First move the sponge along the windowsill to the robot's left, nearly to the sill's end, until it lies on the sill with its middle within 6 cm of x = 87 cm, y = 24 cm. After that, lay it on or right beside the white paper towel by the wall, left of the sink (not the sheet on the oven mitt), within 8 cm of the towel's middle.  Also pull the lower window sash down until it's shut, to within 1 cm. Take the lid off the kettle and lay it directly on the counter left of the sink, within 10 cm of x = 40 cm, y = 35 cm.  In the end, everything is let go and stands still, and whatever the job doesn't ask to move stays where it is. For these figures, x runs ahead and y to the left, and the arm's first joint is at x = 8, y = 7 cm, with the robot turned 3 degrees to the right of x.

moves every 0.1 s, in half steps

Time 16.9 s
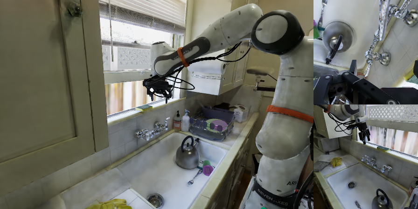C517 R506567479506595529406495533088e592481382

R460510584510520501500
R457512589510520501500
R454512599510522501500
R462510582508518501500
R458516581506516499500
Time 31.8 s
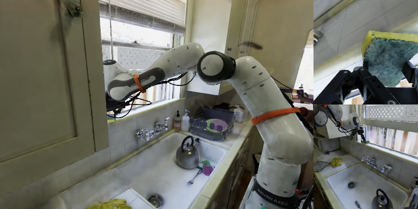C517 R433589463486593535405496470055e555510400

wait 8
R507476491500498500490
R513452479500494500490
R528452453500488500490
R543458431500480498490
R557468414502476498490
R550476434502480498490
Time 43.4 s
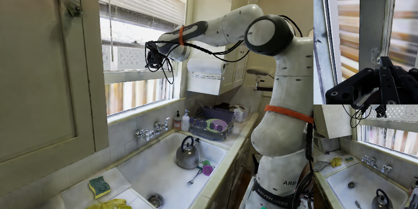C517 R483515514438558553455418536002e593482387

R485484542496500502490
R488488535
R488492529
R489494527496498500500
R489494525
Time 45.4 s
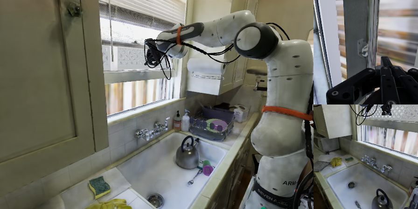C517 R481511522438558553456418538000e590486395

hold
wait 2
R484510512
R469520526
R457534535
R453546539
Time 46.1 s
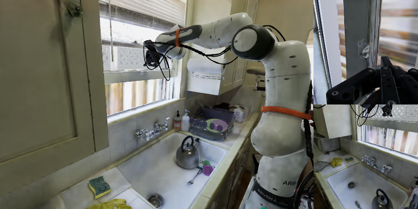C517 R479514525438559552455419537000e588487398

R460552529
R469550522
R478552513503502504500
R483558506505502505500
R488580499
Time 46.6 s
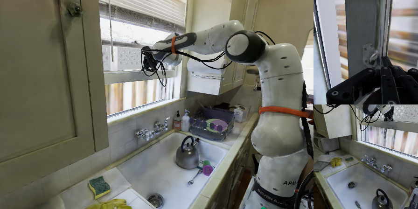C517 R475522529437557553457418537000e586491403

R493608495
R495618491
R495630491
R495632491
R495620491
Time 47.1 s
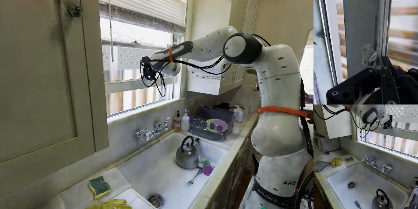C517 R475538529438557554457418538000e585493406

R497620492
R497618492
R499608492
R499610492
R499610492
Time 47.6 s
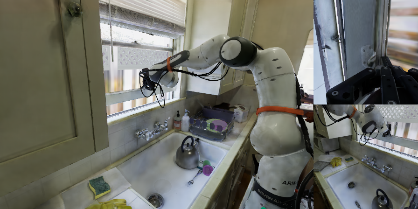C517 R474555529437557553457418538000e584496410

R499606492
R499582492
R499574492
R501566492
R501560492
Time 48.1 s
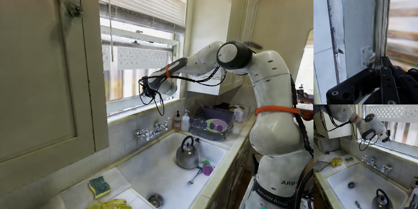C517 R474566529437557553457418538000e583500415

R503552492
R503550492
R503546492
R503546492
R503546490
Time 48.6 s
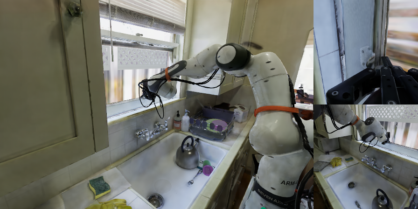C517 R474571529437557553458418538000e583502417

R503546490
R503548490
R503542490
R503536490
R503532490
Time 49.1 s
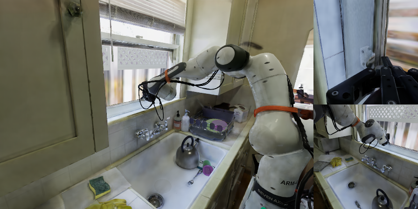C517 R474574529437557553458418538000e583503418

R503528490
R503524490
R503520492
R503514494
R503514494
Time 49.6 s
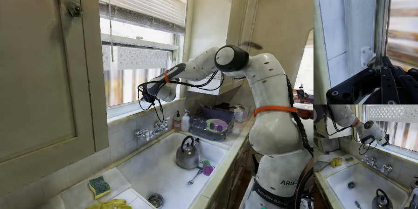C517 R474575529437556554457417536000e583504418

R503514494
R503514494
R503514494
R503514494
R503514494
R503514494
R503514494
R503514494
R518492484494500497500
R536468472492502497500
R563472463482506496500
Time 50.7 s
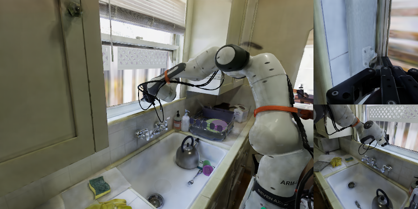C517 R475575528437557553458418538000e584502417

R590474459472512495500
R591478461472512495500
R601486462466516494500
R605490462465520494500
R593486467468520496500
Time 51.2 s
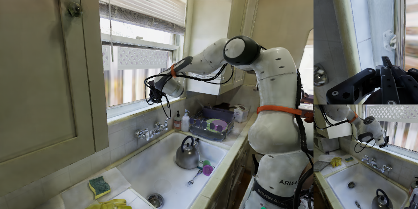C517 R489578523443568546458428554000e589495411

R595484467468522498500
R597486465466522498500
R592486469468520498500
R596488471470522500514
R598492472470524500500
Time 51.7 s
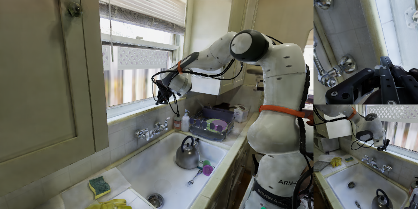C517 R504582518448577537462441571007e593490405

R600498470469524502500
R575490477478520501492
R575492477480518502495
R578498475479520504500
R590504475475522505500
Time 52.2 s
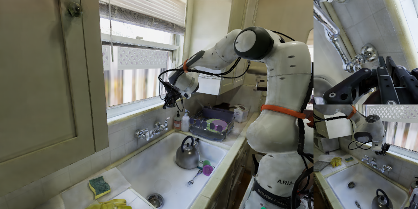C517 R517588515450581530470452582009e596487402

R575496481481518504500
R579498481483518504506
R579502481485516506506
R585510478483518506505
R573502483487512505500
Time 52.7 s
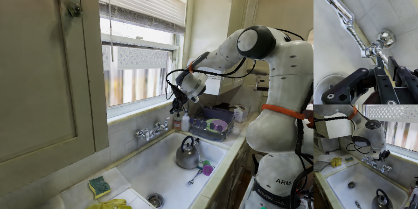C517 R531595512450583525480461590015e598486400

R572504485489512505508
R575508483489514507508
R583514482489516509508
R568504486491512507500
R570506486491512507508
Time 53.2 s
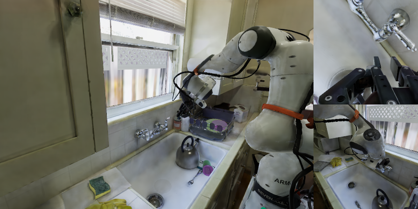C517 R543603509449583522488468594024e601486401

R572508489491512507508
R578516487489514509506
R566506490491512507500
R567510492491512509507
R567516494491514509507
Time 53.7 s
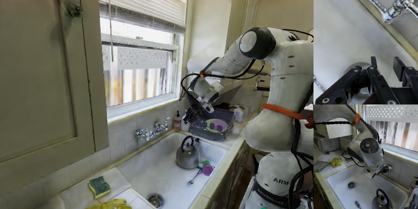C517 R555610506447582520496474596036e604486402

R575524493489516511506
R563516498491512509500
R563522500491514509508
R562528502491518511508
R568538502488522513507
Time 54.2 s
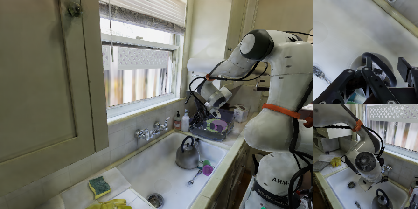C517 R566618504445581520507481598046e607488404

R554526505493518511500
R549534508492524513500
R545542512492532515500
R537532513492528513500
R536542518495534511507
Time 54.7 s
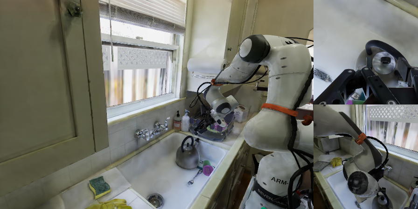C517 R574628502441578523523488597046e610491410

R533550524495540511507
R527556529494548513506
R522558531496548514500
R516540532499536510500
R512532538499532508500
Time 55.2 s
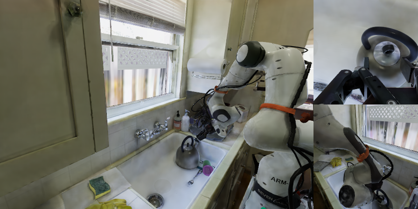C517 R576640502443574535547495588053e612497417

R509524543499532508500
R509518543501532506500
R509514539502526504500
R510512537502522504500
R508508537502520504500
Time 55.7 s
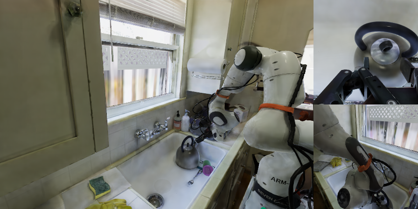C517 R576646503445572542561499580053e612501422

R508506537502518502500
R508504535502518502500
R506504535502518502500
R506504533502516500500
R506498531502510498500
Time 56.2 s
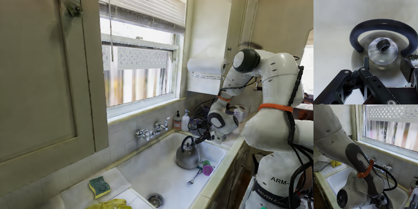C517 R575649505447571547568501574053e613503424

R507494529502506498500
R509488529
R511486528502506498500
R511486528502506498500
R511486526
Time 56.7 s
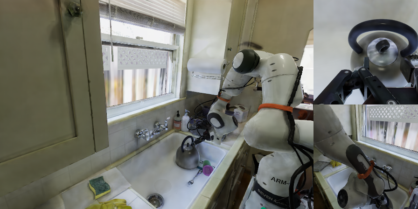C517 R575650506448570548569501573053e613504425

R509488523
R506492515
R503494506
hold
hold
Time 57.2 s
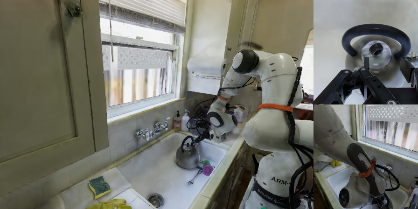C517 R576649509449571549569499572053e612504425

hold
hold
hold
hold
hold
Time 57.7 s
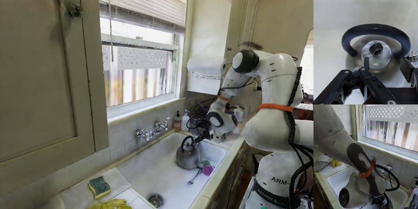C517 R576649509449571549570500572053e612504425

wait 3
R485516510500494498500
R469534520500492498500
R469536522500492498500
R468550528498492500500
R472558531498494500500
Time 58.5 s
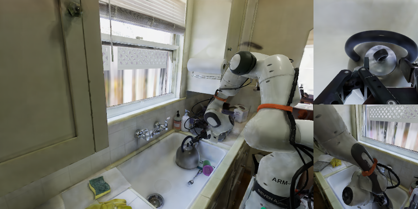C517 R571650510448570548568500573053e610506427

R476560531
R485552526
R487548525
R489542525
R489538523
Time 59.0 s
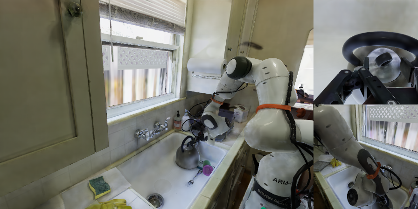C517 R568656513447571547567501574053e609512431

R489536521
R489536521
R490536519
R492536519
R494532517
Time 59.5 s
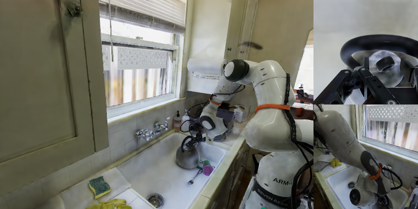C517 R566659515447571547567501574053e608514433

R498528514
R501524512
R501522510
R501520510
R501520508
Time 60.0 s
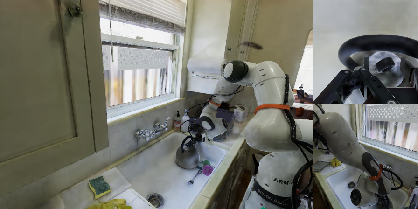C517 R566660516447571547567501574053e607516434

R501518508
R499514506
R500508504
hold
hold
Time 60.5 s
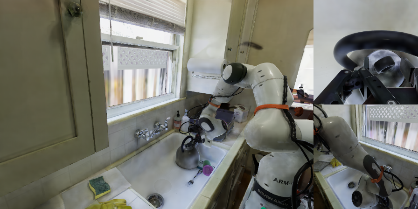C517 R566662517447571547567501574053e608518435

R500496498
R500496498
R500496498
R500496498
R500496498
R500496498
R500496498
R500496498
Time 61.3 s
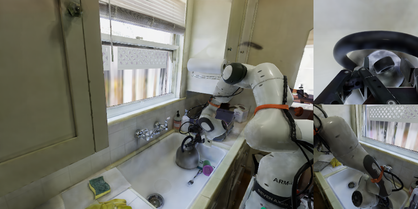C517 R566662517447571547567500574053e608518435

R500496498500500500460
R500496498500500500460
R500496496500500500460
R500496498500500500460
R500496496500500500468
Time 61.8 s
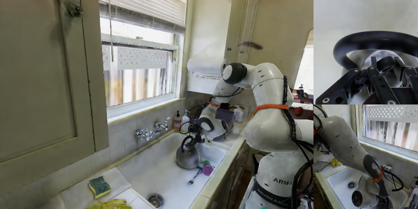C517 R566662517447571547567500574032e608518435

R500496496500500500468
R500496496500500500468
R500496498
hold
hold
hold
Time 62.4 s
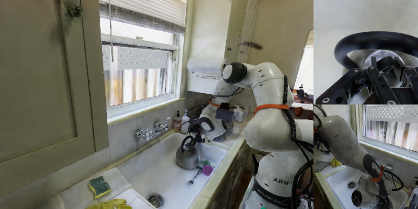C517 R566662517448571547567500575032e607517435

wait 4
R500492500
R500482500
R500472500
R500466500
R500462498
R500462498
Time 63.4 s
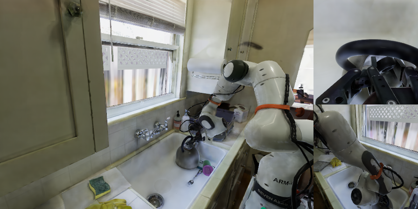C517 R566657518448571548566498575032e607515433

R498472496
R497482496
R513490479
R526492465
R545484447
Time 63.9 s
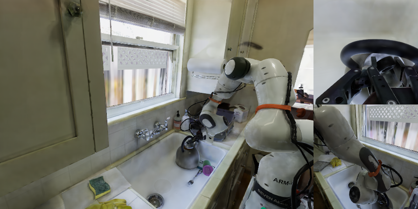C517 R568655514449572547567499574032e608511430

R558474435
R558452420502494504490
R553434410502488504490
R531412391503478504490
R511396378501470506490
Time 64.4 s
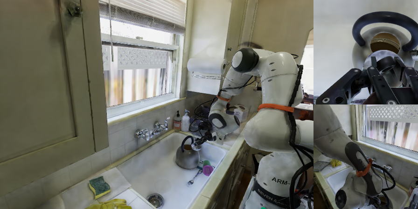C517 R577648500447572544563498578032e611501422

R489402378501468506490
R476414384499472506490
R467430391497474506490
R472450418495482505490
R469462422495482505490
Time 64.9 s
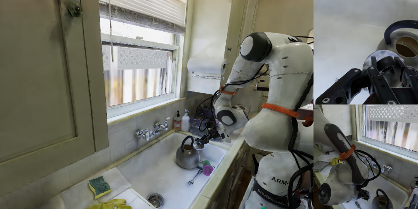C517 R575636482440572536549498587032e609488406

R463470421495482505490
R454474414495480505490
R460478431497484506490
R456480430498484504490
R450484427498482504490
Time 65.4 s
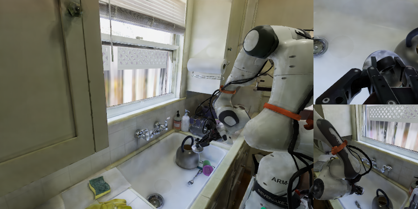C517 R569634468436572529541499591032e606484398

R443486419500480504490
R452488434500482502490
R452488434502482502490
R450488433502484504490
R442488427502482504490
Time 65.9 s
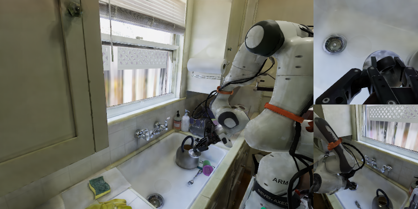C517 R561634455434572521531501595032e603482392

R451490442502486504490
R449490439503486504490
R445490435503486504490
R440490426503484504490
R451490440502486504490
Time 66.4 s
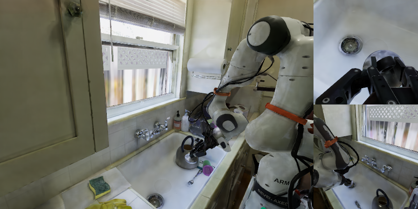C517 R553634442432572515522501598032e600481387

R449488439502484502490
R447488437502484504490
R440490426503484504490
R449490439503486504490
R447492437502486504490
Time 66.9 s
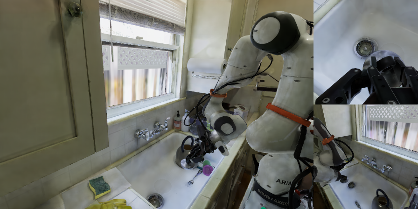C517 R545634429431572509513501599032e597480381

R445490435502484504490
R438492426502482504490
R449492439502486504490
R447492437502484504490
R445492435502484504490
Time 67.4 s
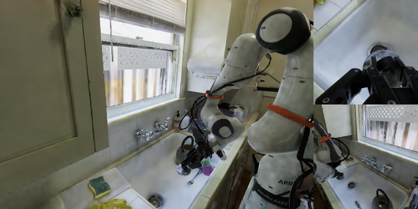C517 R537634417431572502504501600032e595479377

R438492426502482504490
R447492437502486504490
R447492435502486504490
R446494433502484502490
R441494424502482502490
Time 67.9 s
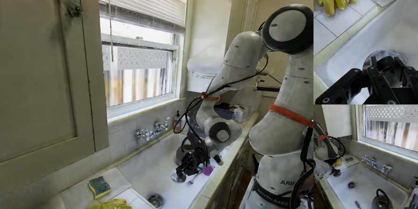C517 R529634404430571496495501600032e593479373

R449496437502486502490
R447496437502486500490
R445496435502484500490
R437496426502482500490
R443496441500486500490
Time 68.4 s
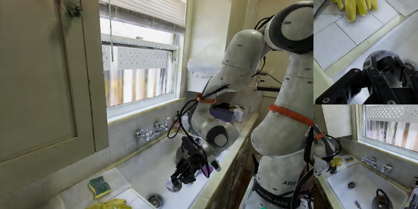C517 R522633391430571490486500599032e592479370

R439498436500486500490
R436500432498486502490
R431502421498484502490
R440506432498486500490
R438510428496486500490
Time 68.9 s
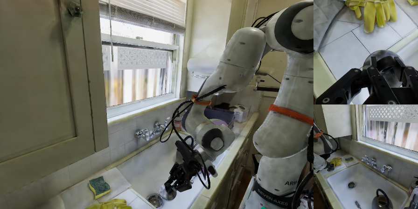C517 R514633379431571485477498597032e590480369

R435512424496484500490
R428514415496482500490
R440512432496486500490
R445528439496490500490
R452542448496492500490
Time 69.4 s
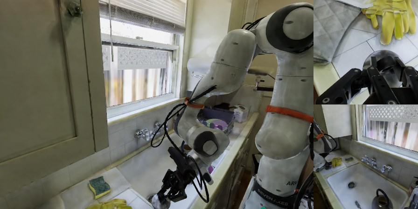C517 R507634368432571480469497595032e585482374

R455552452494492497490
R462546463494494497490
R467548476494496497490
R470546484
R471542486
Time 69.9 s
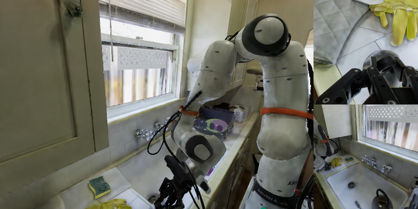C517 R505641364433571478466498594032e577487385

R473538487e453536539
R473532487e456532529
R471526486
R471524488
R471524490
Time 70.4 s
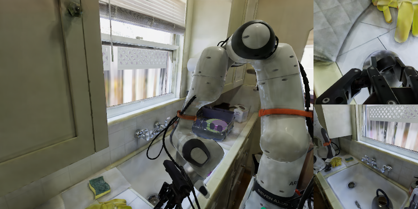C517 R505646363435572477466499594032e573490388

R473524493
R475520493
R475516493e474520511
R475512493e479516508
R475508493
